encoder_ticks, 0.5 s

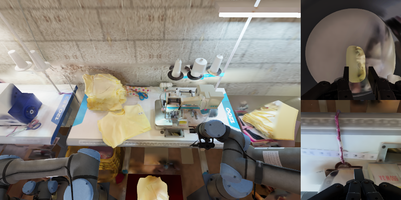R joints -28 -47 -155 -60 67 -117, 309 -274 863, 41 -6 -91, 7 100 -4, 0. L joints 1 -180 -93 3 91 270, 125 852 265, -1 0 -100, 0 100 0, 31. Camera -110 47 1725, 63 -4 -78, -7 -100 0
1727,1511,288,1369,2814,715,0,2054,-4,987,2086,3079,5116,31

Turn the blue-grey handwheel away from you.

1314,1477,277,1545,2985,18,0,2054,9,972,2087,3079,5116,87
